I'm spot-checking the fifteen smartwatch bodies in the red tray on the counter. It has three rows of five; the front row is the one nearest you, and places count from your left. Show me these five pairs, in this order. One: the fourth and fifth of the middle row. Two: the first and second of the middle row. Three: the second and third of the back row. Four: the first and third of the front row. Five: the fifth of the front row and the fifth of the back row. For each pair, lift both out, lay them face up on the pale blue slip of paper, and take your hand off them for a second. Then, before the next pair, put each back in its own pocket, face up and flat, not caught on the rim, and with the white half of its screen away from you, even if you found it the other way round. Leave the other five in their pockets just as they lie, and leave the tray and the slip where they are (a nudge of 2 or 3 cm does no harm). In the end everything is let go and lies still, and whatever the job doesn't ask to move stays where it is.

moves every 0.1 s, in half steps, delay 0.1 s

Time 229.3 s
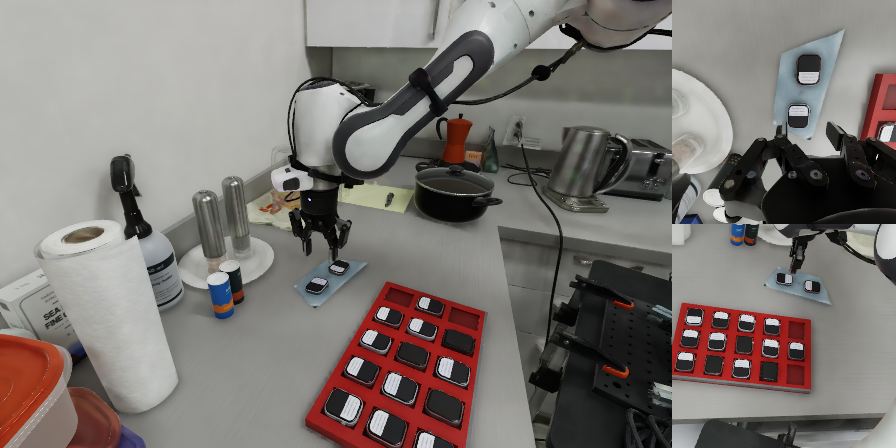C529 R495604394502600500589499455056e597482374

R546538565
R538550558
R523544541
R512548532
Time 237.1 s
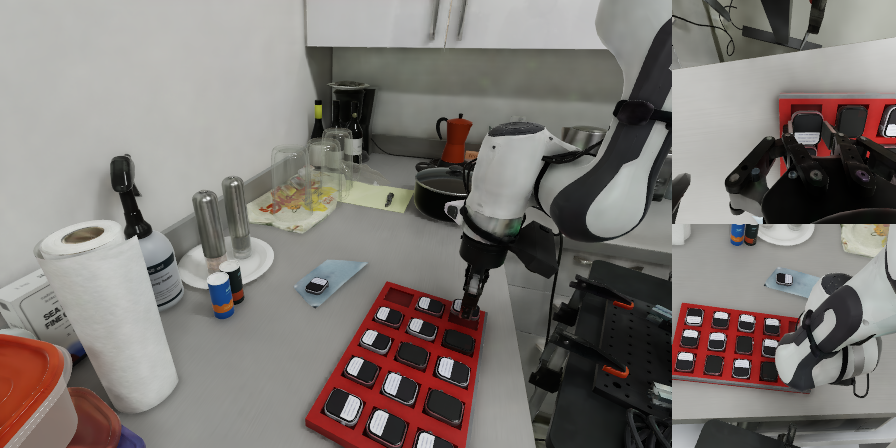C529 R566614365500600500455500411041e617451351

R497514498
R494510499
R493506501
R493506501
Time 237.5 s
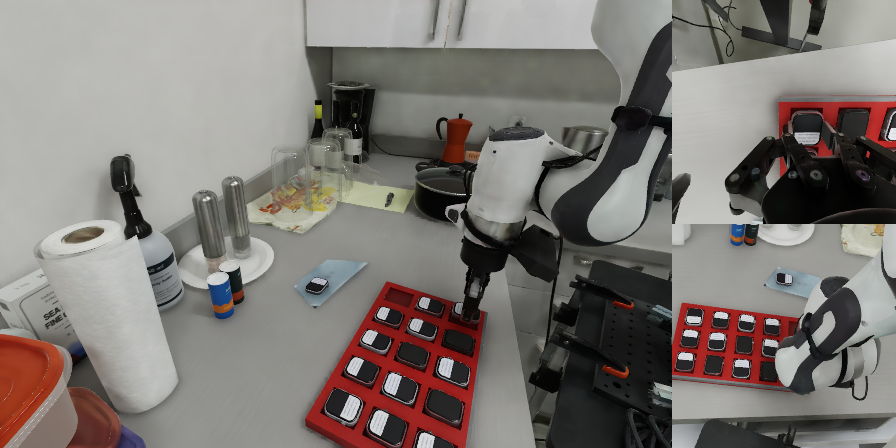C529 R566615365500600500455500411041e615452351

R493506501
R493506501
R495504502
R495502502
R496502503
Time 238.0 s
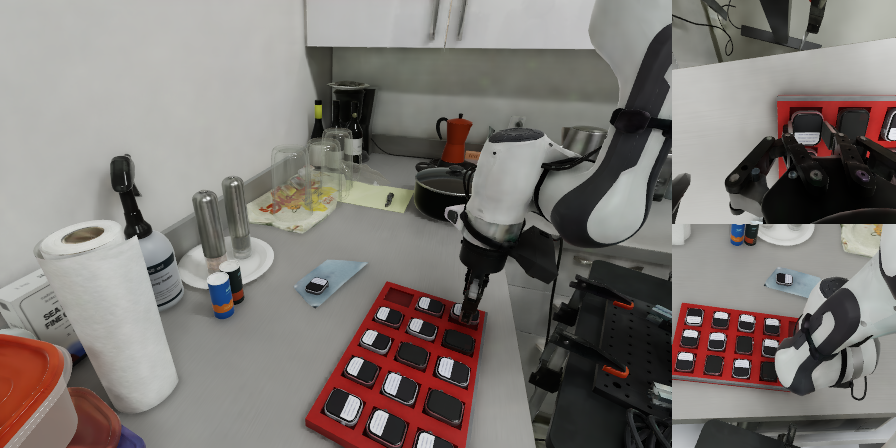C529 R566616364500600500455500411041e614452351

hold
hold
hold
hold
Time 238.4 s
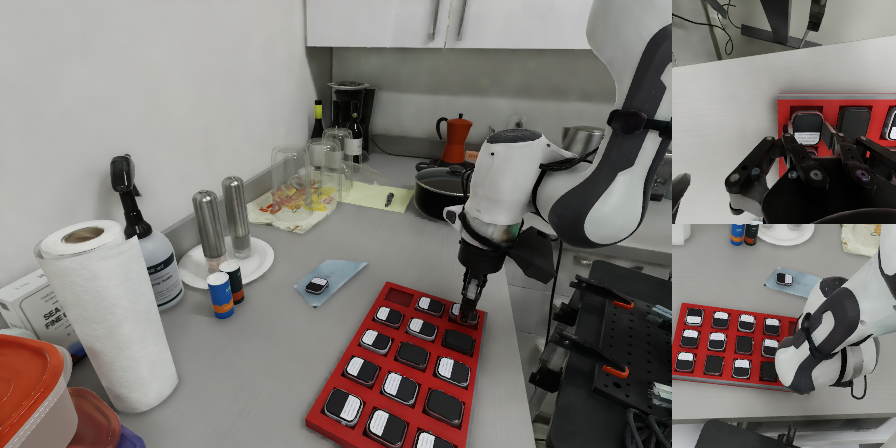C529 R565616365500600500455500411041e614453351

hold
R503502499e498502499
R504510497e490506501
R505514496e486508501
R505514496e487508502
R504510497
R501504498
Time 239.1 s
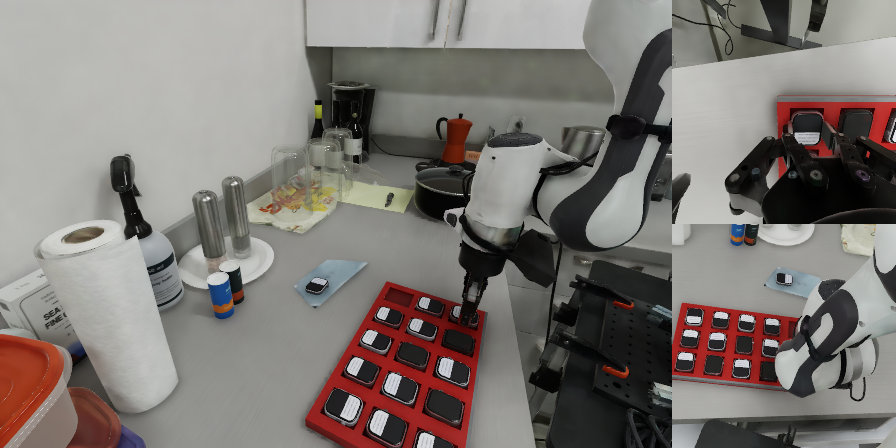C529 R566618364500600500455500411041e613454352

hold
hold
hold
R500498500500500500515
R503498499500500500515
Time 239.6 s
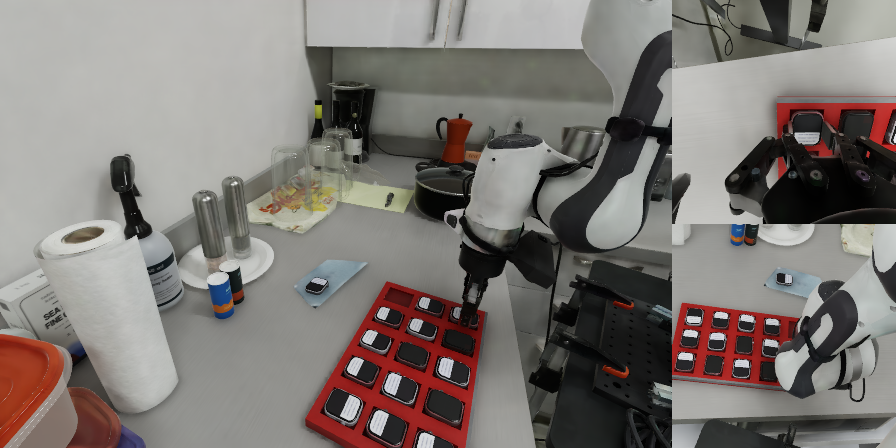C529 R566618364500600500455500411041e612454352

R503498499500500500515
R503498499500500500508
R503488499
R503480499
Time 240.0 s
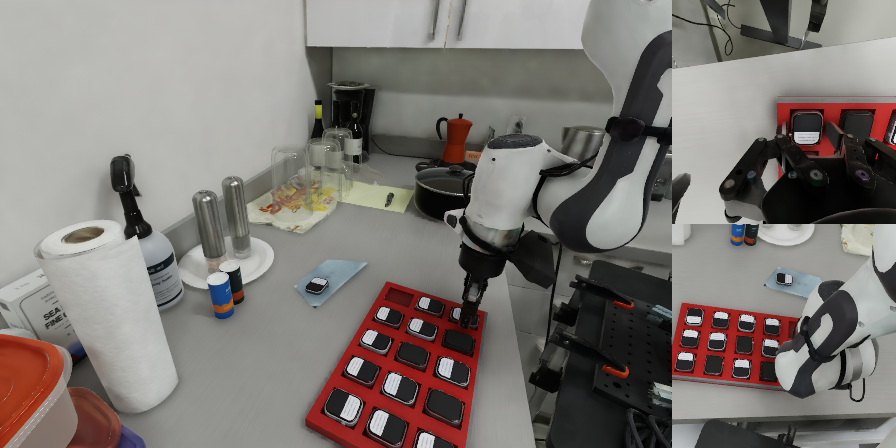C529 R566618364500600500455500411055e613454352

R503458499
R503438499
R490436506499516497500
R480438516500530496500
R460452521500540496500
